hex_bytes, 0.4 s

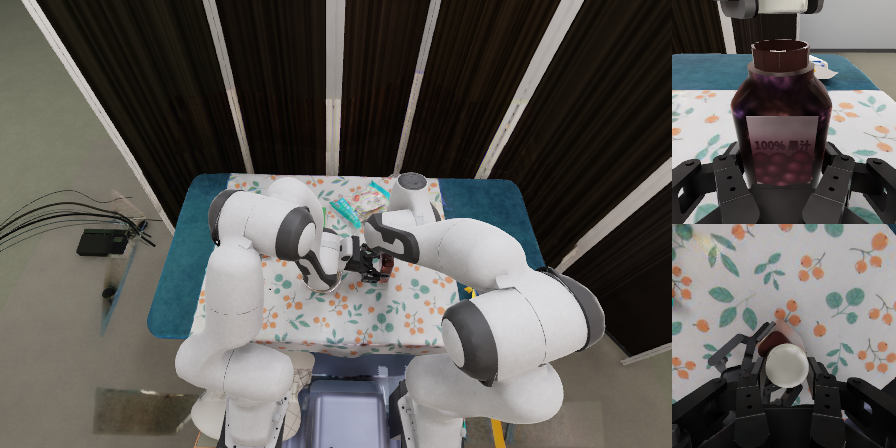R 196 987 572, 0 100 1, 67 0 -74, 37. L 190 1106 570, 94 34 -1, -1 0 -100, 57. Camera 1176, 2 83 56, 100 -2 0

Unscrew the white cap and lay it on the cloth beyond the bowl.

8007F7802800800800FEF7FD8027FB800800800CAC
